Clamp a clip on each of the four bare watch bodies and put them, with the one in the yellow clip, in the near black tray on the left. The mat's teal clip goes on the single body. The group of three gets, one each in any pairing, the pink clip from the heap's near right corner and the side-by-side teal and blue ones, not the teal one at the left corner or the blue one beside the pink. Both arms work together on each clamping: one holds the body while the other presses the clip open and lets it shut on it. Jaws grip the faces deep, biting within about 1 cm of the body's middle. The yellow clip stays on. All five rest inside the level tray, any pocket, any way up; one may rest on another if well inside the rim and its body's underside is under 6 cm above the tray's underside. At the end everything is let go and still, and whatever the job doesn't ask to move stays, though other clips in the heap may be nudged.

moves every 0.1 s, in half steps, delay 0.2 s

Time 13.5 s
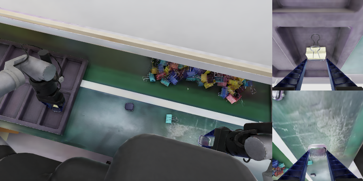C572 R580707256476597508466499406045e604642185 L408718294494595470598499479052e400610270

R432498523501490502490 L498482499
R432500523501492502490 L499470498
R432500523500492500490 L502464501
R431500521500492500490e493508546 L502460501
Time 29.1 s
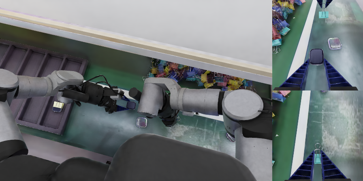C572 R554705282554584492485500401017e571608266 L499711298581558488485499401038e413614281

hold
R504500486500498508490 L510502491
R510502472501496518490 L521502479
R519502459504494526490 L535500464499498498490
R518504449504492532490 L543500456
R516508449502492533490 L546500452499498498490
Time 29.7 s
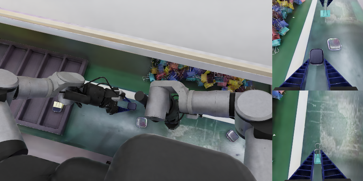C572 R555705278546588494487500401017e579606264 L501712296580559489486500401039e413614281

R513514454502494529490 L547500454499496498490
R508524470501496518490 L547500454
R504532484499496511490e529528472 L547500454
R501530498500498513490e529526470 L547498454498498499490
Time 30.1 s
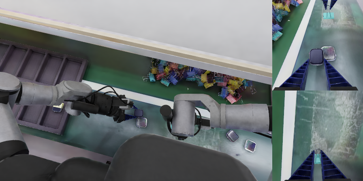C572 R558708270527596498492500400017e597604256 L509713287581558491489501401039e414617280

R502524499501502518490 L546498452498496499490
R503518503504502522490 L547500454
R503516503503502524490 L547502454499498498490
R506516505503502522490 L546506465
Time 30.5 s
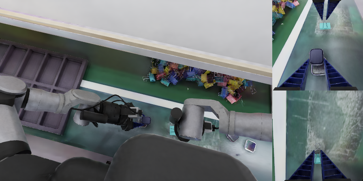C572 R558713268517598498493499400017e603607250 L517713280581558492490500400039e415622279

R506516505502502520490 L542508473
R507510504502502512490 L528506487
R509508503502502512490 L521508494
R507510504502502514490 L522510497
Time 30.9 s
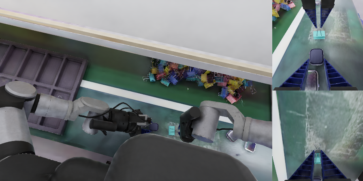C572 R557716268499600500494500400017e611607242 L526714272581558493491500400039e420628278

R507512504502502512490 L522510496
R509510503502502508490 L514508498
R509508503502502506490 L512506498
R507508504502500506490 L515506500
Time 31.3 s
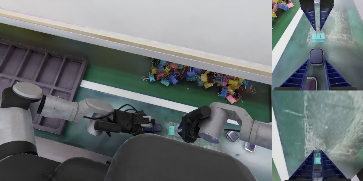C572 R557717268489599500493500400017e614607239 L530716272581558493491500400039e423631278

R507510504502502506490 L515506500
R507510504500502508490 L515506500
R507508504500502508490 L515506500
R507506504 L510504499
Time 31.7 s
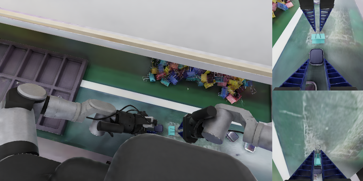C572 R557718268485599501493500400017e615607237 L532718271581558493491500400039e425632278

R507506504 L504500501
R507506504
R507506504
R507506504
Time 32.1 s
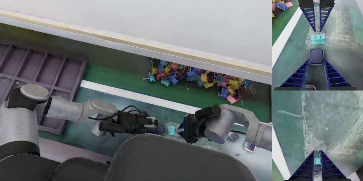C572 R557718268480598501493499400017e616607235 L533719271581558493491500400039e426634277

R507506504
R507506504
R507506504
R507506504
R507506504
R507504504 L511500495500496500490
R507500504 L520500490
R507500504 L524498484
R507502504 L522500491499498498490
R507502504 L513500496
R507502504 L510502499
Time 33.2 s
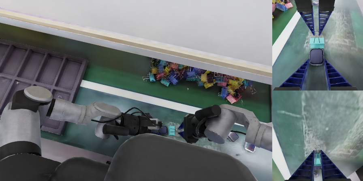C572 R557718268480598501493499400017e616607235 L537718269582558494493500400039e428636277

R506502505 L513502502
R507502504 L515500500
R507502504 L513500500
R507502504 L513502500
